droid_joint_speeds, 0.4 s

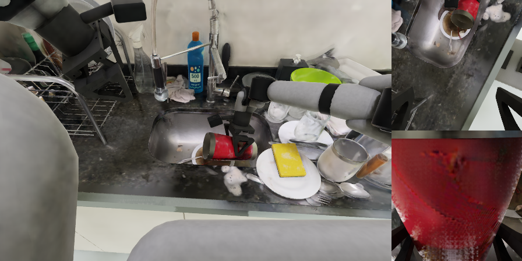R joints -56 22 -67 -72 0 30 -81, 485 -68 4, -38 16 -91, 92 13 -36, 79. L joints -62 112 -32 -149 59 39 -49, 376 200 337, 30 -35 -89, -91 -37 -17, 89. Torso joints 699. Base. Camera 62 60 529, 69 1 -72, 0 -100 -1

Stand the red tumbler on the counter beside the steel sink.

[0.00, 0.01, -0.01, 0.00, 0.01, 0.01, -0.01, 0.58, 0.00, 0.00, 0.00, 0.00, 0.00, 0.00, 0.00, 0.01, 0.000, 0.000, 0.000, 0.000]
